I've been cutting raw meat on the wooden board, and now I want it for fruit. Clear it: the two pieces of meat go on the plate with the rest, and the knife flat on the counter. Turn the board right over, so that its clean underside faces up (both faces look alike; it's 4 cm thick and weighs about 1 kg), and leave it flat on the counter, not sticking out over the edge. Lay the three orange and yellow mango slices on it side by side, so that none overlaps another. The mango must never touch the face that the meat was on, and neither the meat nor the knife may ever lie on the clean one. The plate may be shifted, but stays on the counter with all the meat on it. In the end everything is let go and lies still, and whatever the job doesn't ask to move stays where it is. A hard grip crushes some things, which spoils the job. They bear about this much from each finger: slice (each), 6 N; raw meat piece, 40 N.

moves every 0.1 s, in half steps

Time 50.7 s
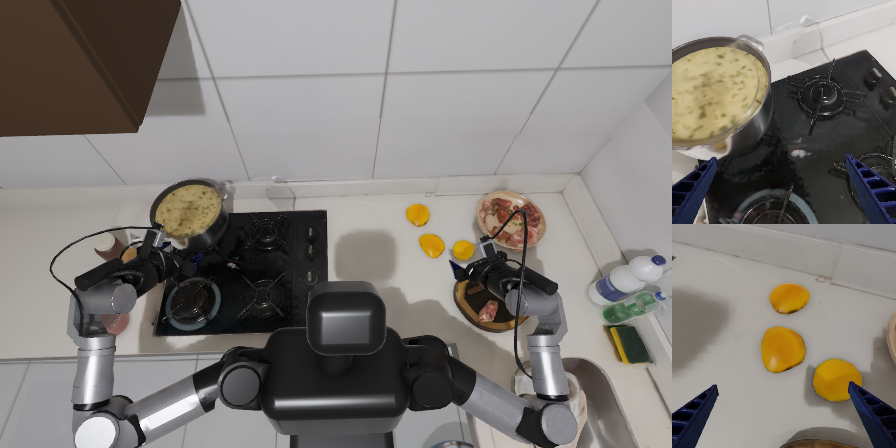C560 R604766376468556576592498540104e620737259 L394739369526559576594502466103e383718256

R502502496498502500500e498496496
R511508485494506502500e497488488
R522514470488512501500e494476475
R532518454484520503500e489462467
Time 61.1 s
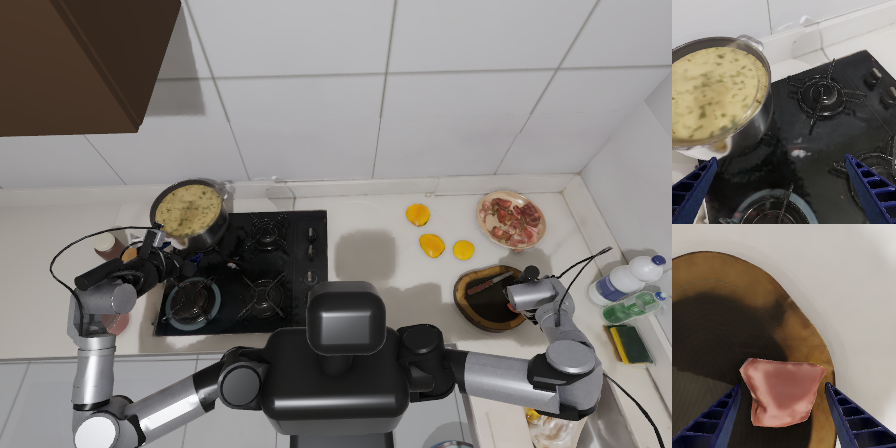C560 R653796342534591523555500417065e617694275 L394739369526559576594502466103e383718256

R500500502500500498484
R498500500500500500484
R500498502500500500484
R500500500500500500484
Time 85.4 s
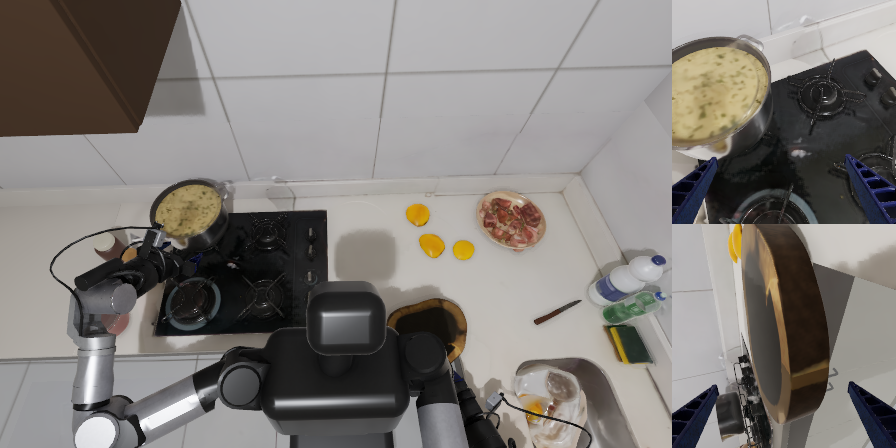C560 R583797294477536591509593466103e564720217 L394739369526559576594502466103e383718256

R487532561
R485522563
R479518563
R479518561
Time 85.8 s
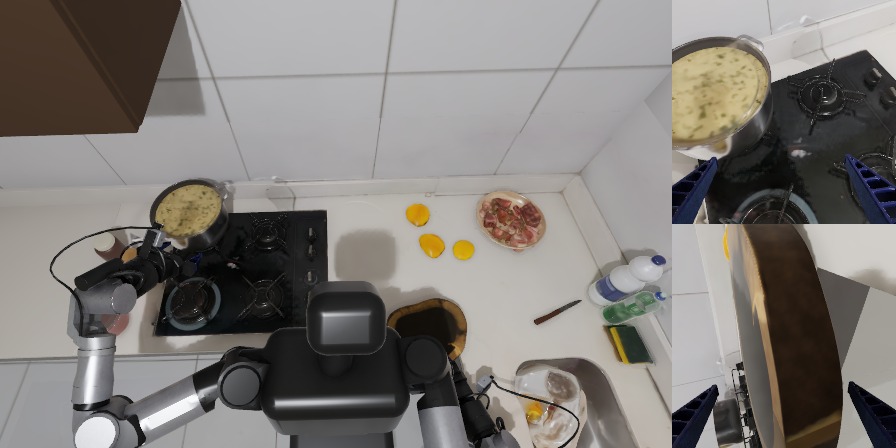C560 R580802306477535591508594466103e566726216 L394739369526559576594502466103e383718256

R485498543502498500486
R490480523504498500486
R496466506508500501473
R500456498512500501480
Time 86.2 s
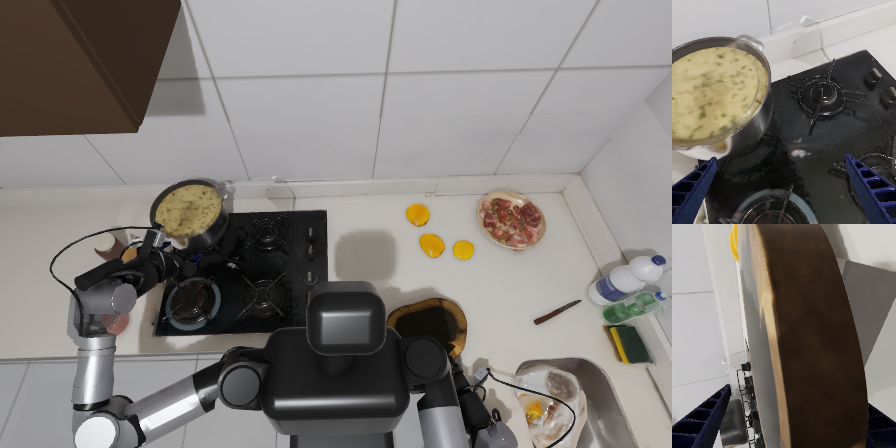C560 R578799310477531592507595469079e567727216 L394739369526559576594502466103e383718256

R500454500514500503469e494490500
R500464502512500503479e498496500
R498480502508498503469
R500492500506498500479
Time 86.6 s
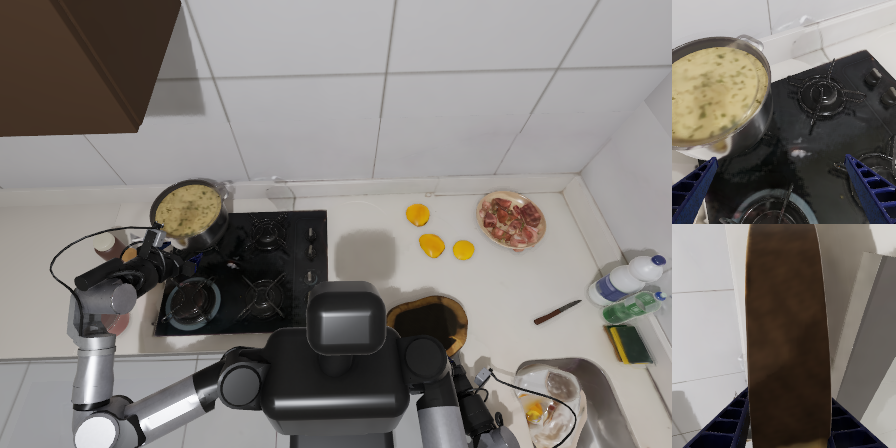C560 R578793310476525594505597476043e565726216 L394739369526559576594502466103e383718256

R502496502504500500460
R502498502502500500461
R500498502502500500462
R500496502502500498461
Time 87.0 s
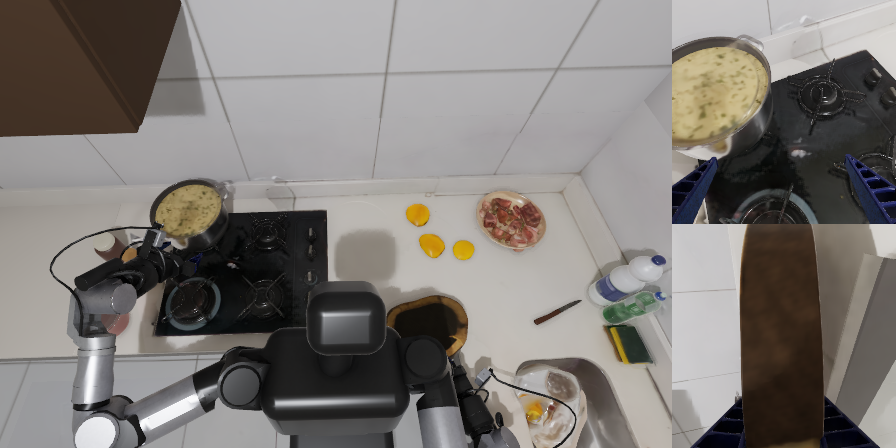C560 R579793310476524594506597477039e566727216 L394739369526559576594502466103e383718256

hold
hold
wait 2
R490494519500496500490
R479490536500494500490
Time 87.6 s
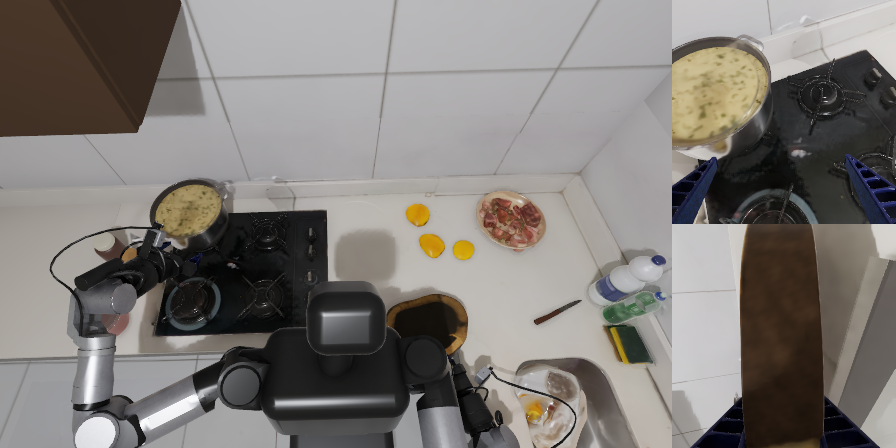C560 R578793312476525594507597476039e568727217 L394739369526559576594502466103e383718256

R467482566502484500490
R459478587502476502490
R458474599504458502490
R464476597504444500490
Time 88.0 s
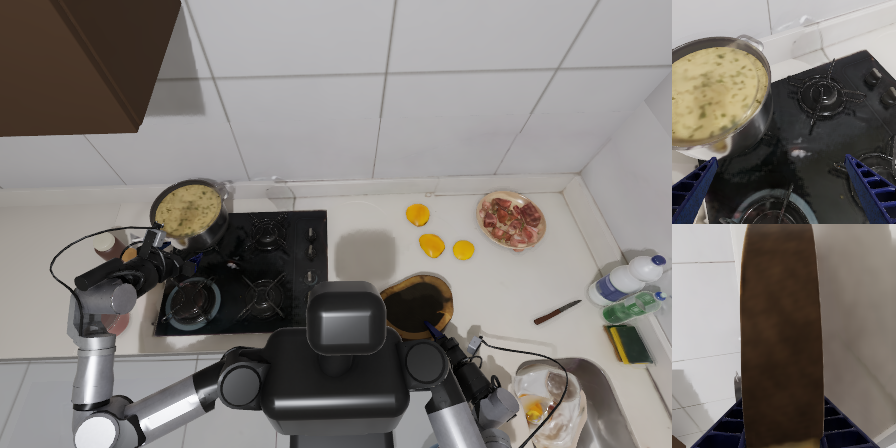C560 R571790329456524586510597478039e585731224 L394739369526559576594502466103e383718256

R474482594504436498490
R485488589502434498490
R489484587502434500490
R493482590504434502490
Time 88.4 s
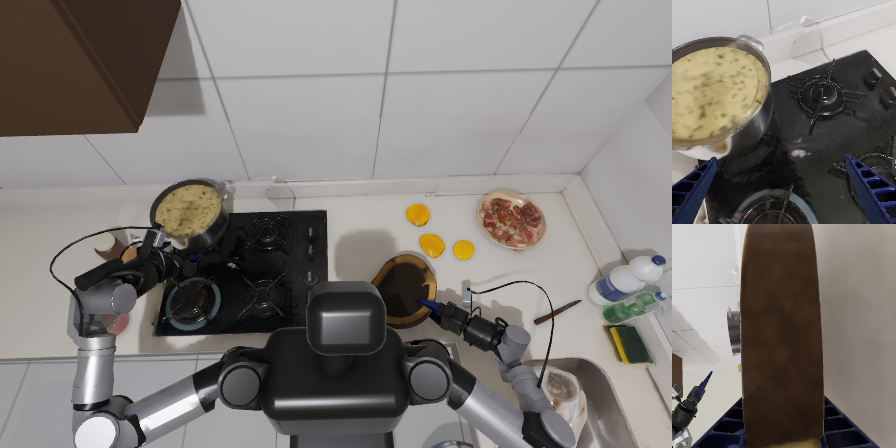C560 R567787346421524556519597486039e616736253 L394739369526559576594502466103e383718256

R493476592498438494490e574520699
R490468596495442486490e542502700
R487450593492462471490
R483436591487480461490
